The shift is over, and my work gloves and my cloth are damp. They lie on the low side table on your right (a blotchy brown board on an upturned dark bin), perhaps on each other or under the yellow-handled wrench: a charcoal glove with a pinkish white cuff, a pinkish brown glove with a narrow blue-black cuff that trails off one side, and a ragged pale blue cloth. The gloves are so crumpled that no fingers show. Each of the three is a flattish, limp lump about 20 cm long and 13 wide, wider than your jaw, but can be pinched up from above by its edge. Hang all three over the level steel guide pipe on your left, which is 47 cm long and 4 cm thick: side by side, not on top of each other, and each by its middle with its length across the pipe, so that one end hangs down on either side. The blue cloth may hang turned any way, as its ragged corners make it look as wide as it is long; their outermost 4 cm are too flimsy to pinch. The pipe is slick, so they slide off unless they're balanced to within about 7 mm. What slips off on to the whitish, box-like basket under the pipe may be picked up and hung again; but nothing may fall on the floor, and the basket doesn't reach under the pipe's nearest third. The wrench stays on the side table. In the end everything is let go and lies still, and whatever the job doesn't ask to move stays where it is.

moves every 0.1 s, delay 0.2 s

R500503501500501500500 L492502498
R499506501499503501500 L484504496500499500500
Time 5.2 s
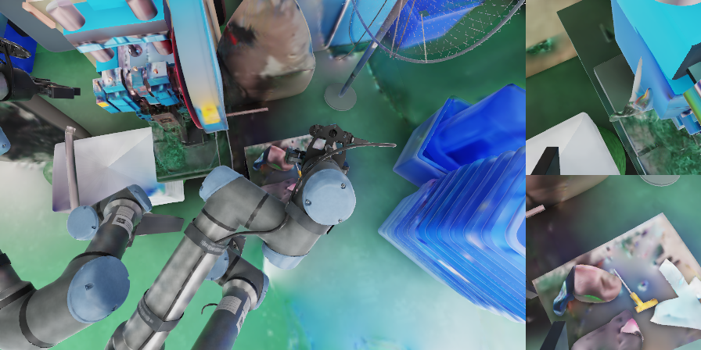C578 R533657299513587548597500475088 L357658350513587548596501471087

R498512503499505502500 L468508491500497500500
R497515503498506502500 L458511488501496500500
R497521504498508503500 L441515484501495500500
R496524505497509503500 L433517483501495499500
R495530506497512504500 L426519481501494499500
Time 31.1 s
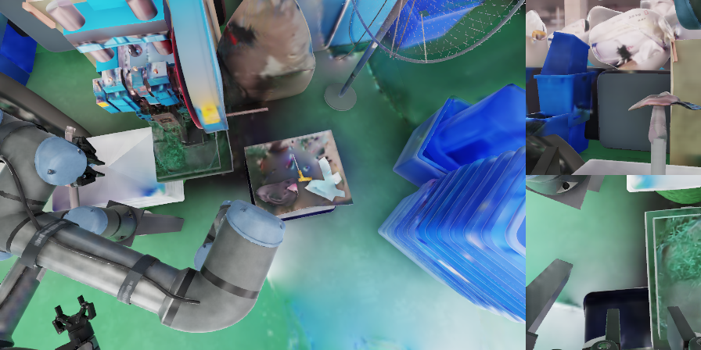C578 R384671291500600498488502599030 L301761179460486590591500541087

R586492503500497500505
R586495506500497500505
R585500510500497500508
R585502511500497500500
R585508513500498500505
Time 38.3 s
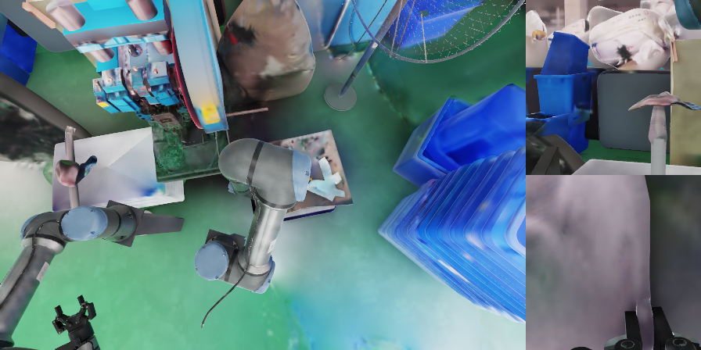C578 R516814304500600500477500597010 L301761179460486590591500541087

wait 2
R500491498
R501483495
R503465490
R504454486500501500491
R504441482
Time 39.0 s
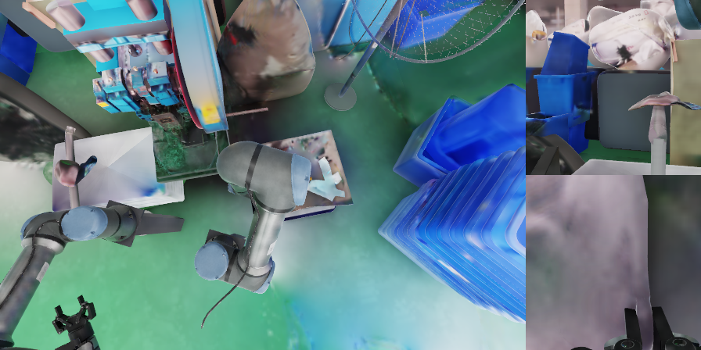C578 R516811304500600500477500597010 L301761179460486590591500541087

R504437481500502500491
R502433483
R500433486500502500491
R494430491
R490427494
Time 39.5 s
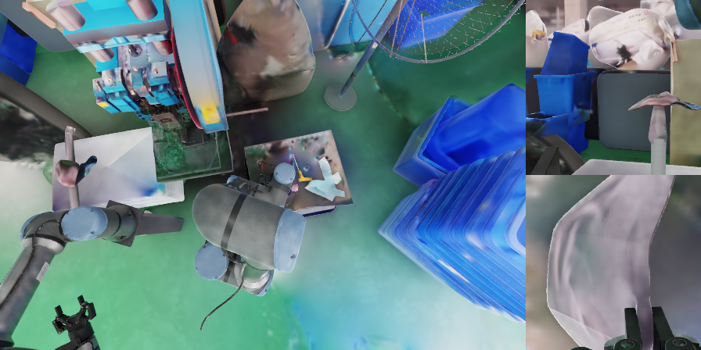C578 R518783296500600500479500598010 L301761179460486590591500541087

R484422501
R480421504
R477420507
R476421507500499500490
R476421508
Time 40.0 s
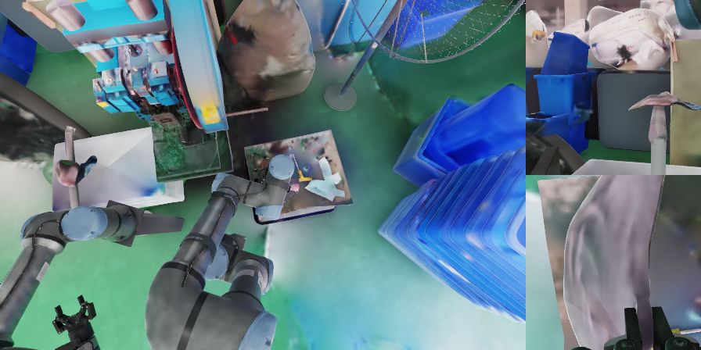C578 R512749294500600499480501598010 L301761179460486590591500541087

R476421508
R475421507501499500490
R474422507
R468424505
R463426505500499500490
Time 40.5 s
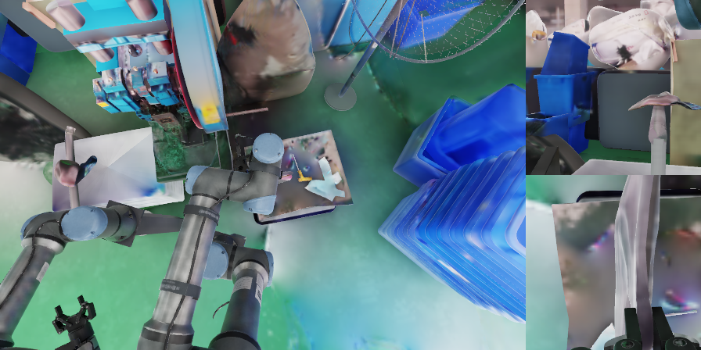C578 R502717297500600499479501598010 L301761179460486590591500541087

R454432502
R449436501
R439445497
R434451496500501500490
R427463493500503500490
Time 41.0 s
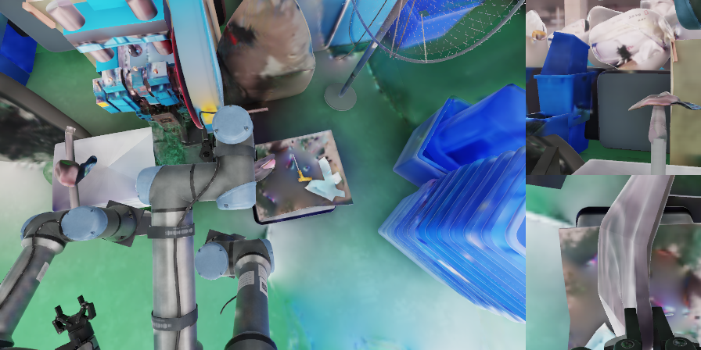C578 R482682298500600500477500597010 L301761179460486590591500541087

R425469492500504500490
R421480489500503500490
R420485488500503500490
R419492487500503500490
R419493487500503501490
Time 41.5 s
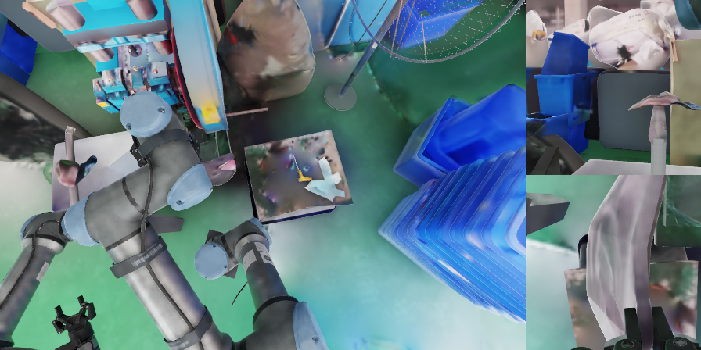C578 R452668295500600500481500598010 L301761179460486590591500541087

R418498489500503500490
R417500491500503500490
R417505496500503500490
R418508499500503500490
R418514503497501500490
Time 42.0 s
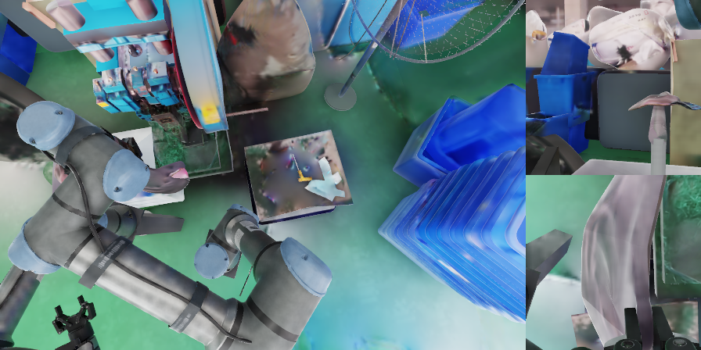C578 R412666290500600500486500599010 L301761179460486590591500541087

R419517505493499499490
R421523511490497499490
R423526514490497498490
R425531517490497498490
R427533518490497498490
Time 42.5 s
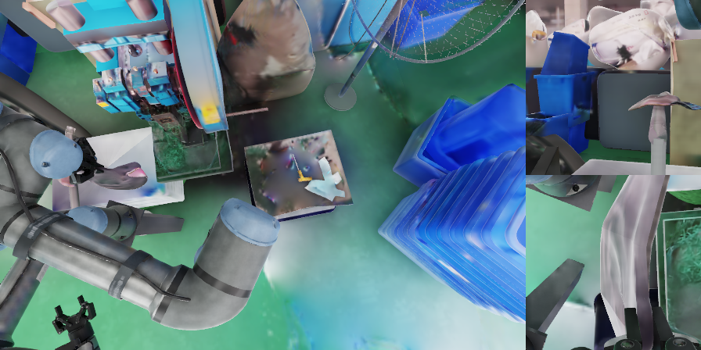C578 R375673292501600491486509599010 L301761179460486590591500541087

R427537513489497499490
R428538509489497499490
R428541499490498499490
R429542493491498498490
R432544482493499498490
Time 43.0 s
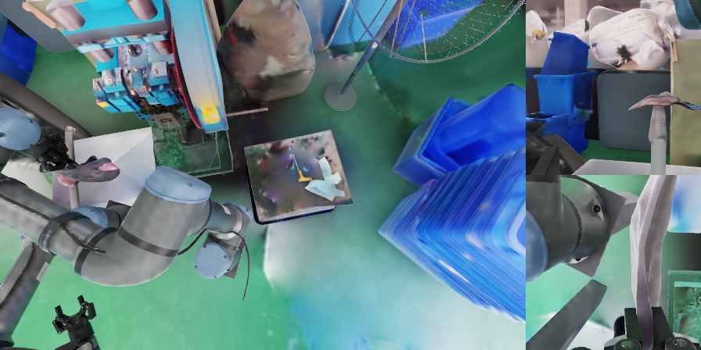C578 R343689298505597475482525595010 L301761179460486590591500541087

R434544476495499499490
R438544466496500499490
R441544461496500499490
R445544456495500499490
R446544455496500500490
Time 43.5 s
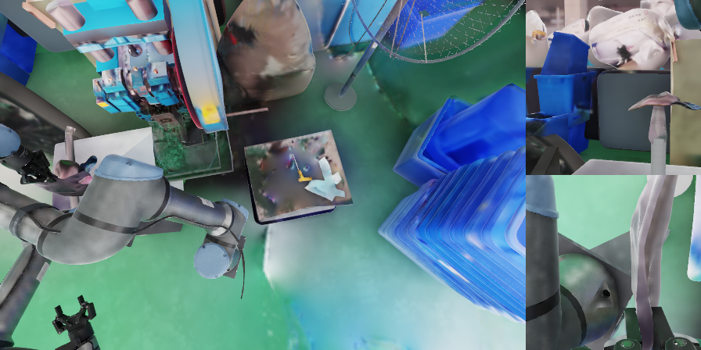C578 R313708288507594466482535592010 L301761179460486590591500541087

R451540458496500500490
R455536462497500499490
R463529469497500499490
R469525474
R479518482498500500490
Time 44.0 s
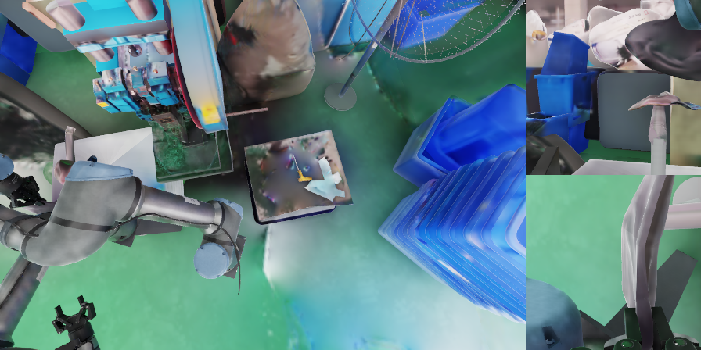C578 R291726270508592461482540590010 L301761179460486590591500541087

R484513486
R492507493
R496504496
R499502500
hold
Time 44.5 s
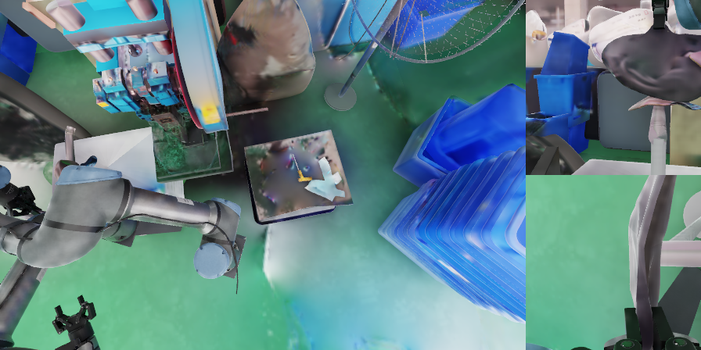C578 R283732263508591459482542589010 L301761179460486590591500541087

hold
hold
hold
hold
hold
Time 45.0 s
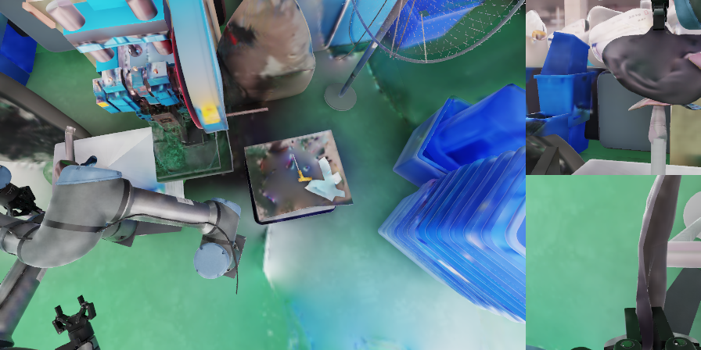C578 R283733263508591459482542589010 L301761179460486590591500541087

hold
hold
hold
hold
hold
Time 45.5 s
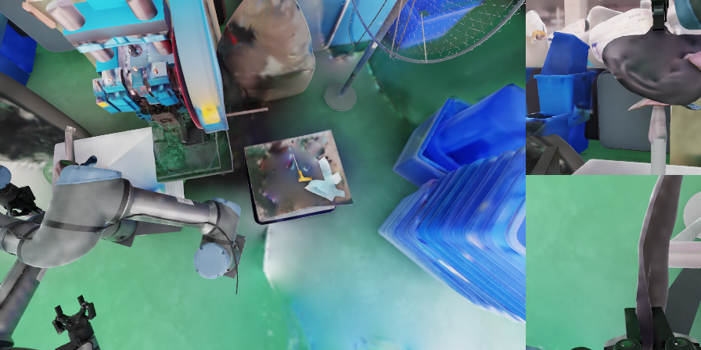C578 R283733263508591459482542589010 L301761179460486590591500541087

hold
hold
hold
hold
hold
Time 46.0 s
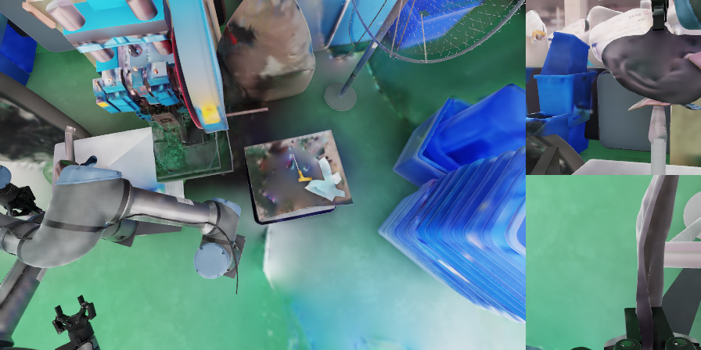C578 R283733263508591459482542589010 L301761179460486590591500541087

R499507504
R499515509
R497525517
R497529521
R496531524
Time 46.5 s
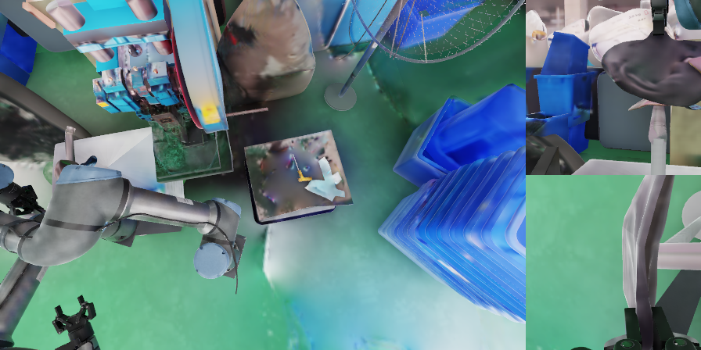C578 R282736265508591458482542589010 L301761179460486590591500541087

R496529525
R495530525
R495532524
R496533521
R496534518
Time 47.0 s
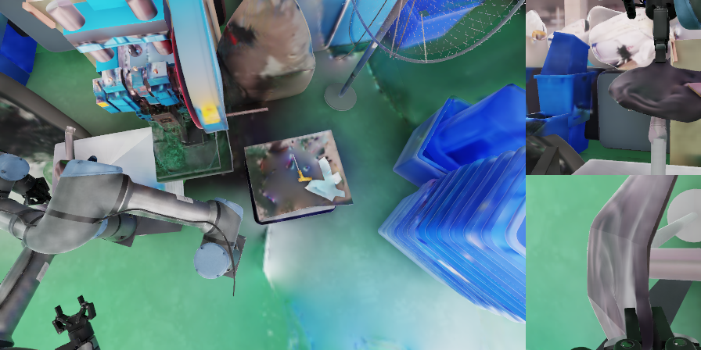C578 R281748274508591458482542589010 L301761179460486590591500541087

R498534514
R497533512
R499526507
R499521503
R500511501
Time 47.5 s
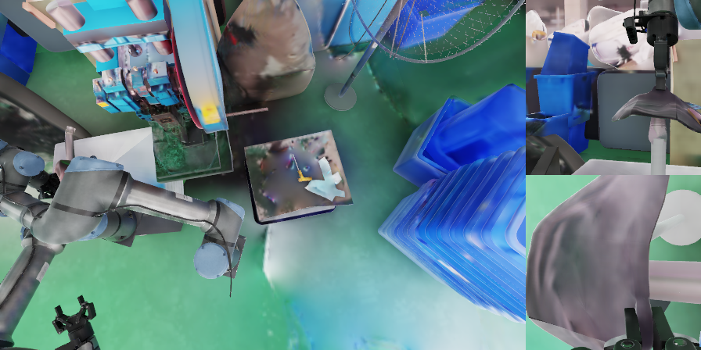C578 R279765282508591458482542589010 L301761179460486590591500541087

R501506500
hold
hold
hold
hold
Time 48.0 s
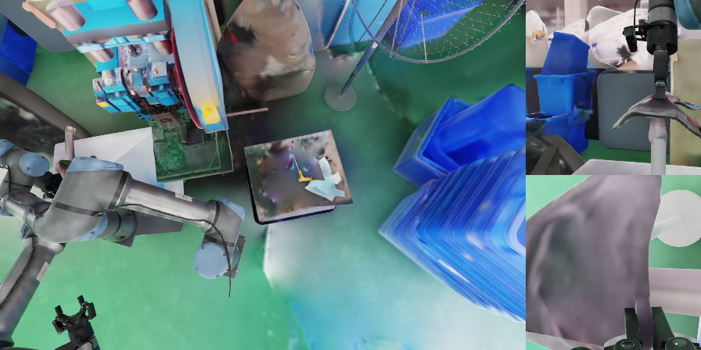C578 R279769283508591458482542589010 L301761179460486590591500541087

R501500500500500500520
R500500500500500500520
R500499500500500500520
R500498501500500500511
R499488503
R498477505
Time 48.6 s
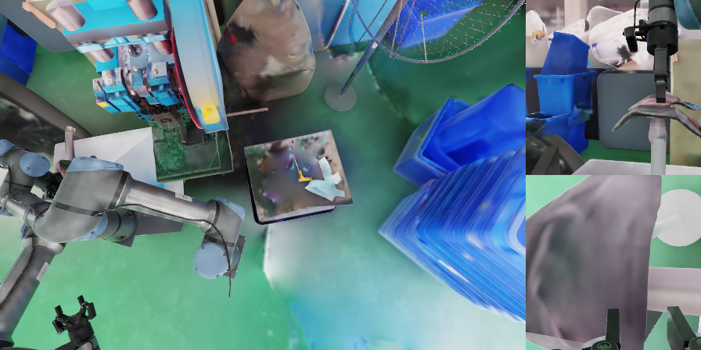C578 R279769283509591458482542589030 L301761179460486590591500541087

R502458510
R507448513
R526437517502500501500
R542435519504500501500
R557432521504500501500
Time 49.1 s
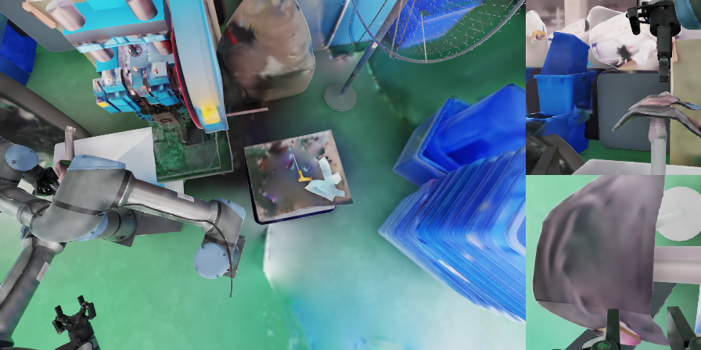C578 R281754286509591459482542589030 L301761179460486590591500541087

R558432522504500501500
R560431521504500501500
R561431521505500501500
R563433517504500501500
R565435514504500501500
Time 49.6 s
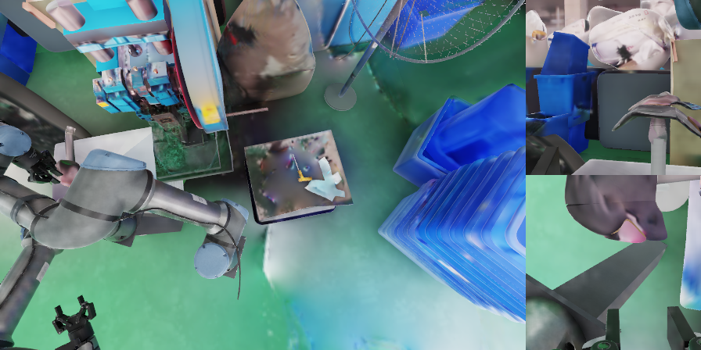C578 R305723296507593465482536591030 L301761179460486590591500541087

R569438507505500501500
R572440504506501501500
R576445496509502501500
R577448492510503501500
R580454484512503501500
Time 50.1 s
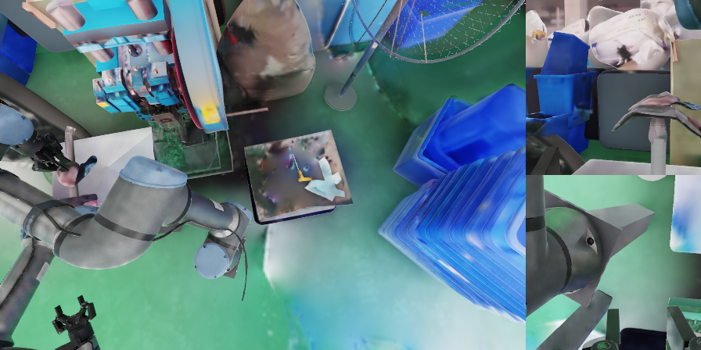C578 R336694300505596472482528594030 L301761179460486590591500541087

R580457480511503502500
R583464479512503502500
R584467481512503502500
R588473486511504501500
R590477490509505501500
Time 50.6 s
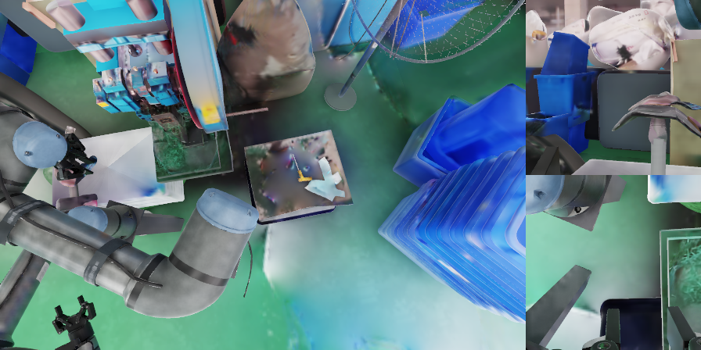C578 R373674293502599490486510598030 L301761179460486590591500541087

R592484497505508501500
R592489500502509500500
R593496507500510500507
R593500510500510500507
R593505514500510500509
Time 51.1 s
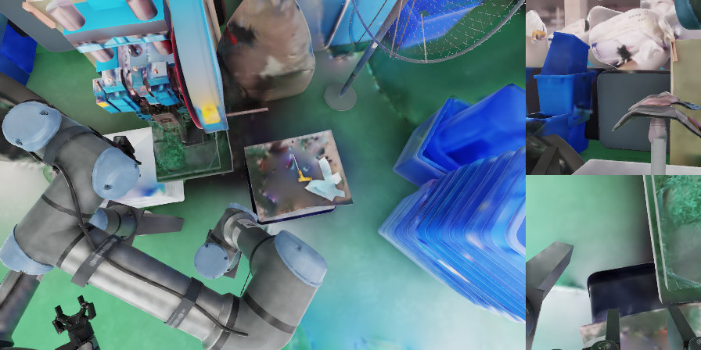C578 R414665290500600500496500600030 L301761179460486590591500541087

R592506513499510500500
R591512513499510500505
R591516513500510500500
R589525513500510500506
R588530512500510500500
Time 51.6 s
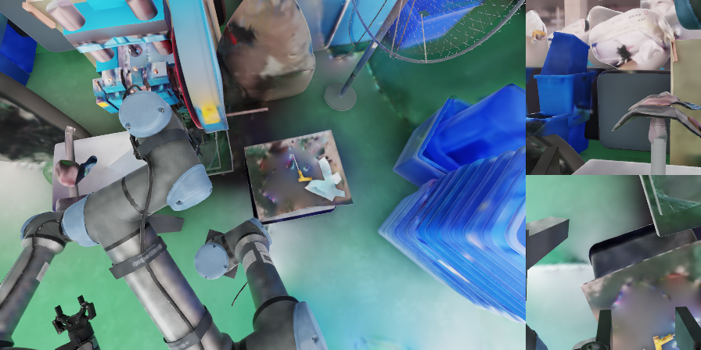C578 R456668296500600500512500599040 L301761179460486590591500541087

R585539510499515500500
R583543508499520500500
R578551507499524500500
R576556506500524500500
R570563504500523500500
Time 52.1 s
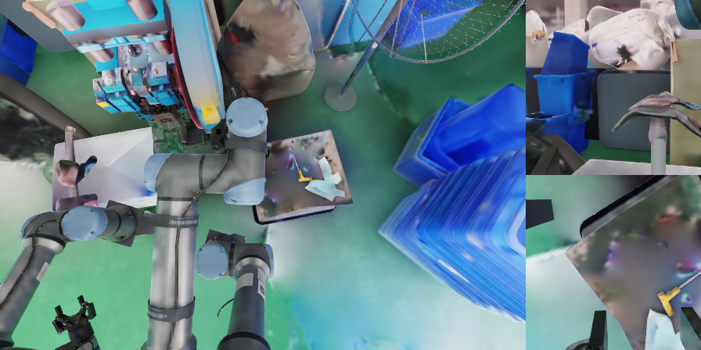C578 R495683301500600500535500594045 L301761179460486590591500541087

R568566503500523500500
R564569502499523500500
R563571502499523500500
R562572501499523500500
R562572501500523500500
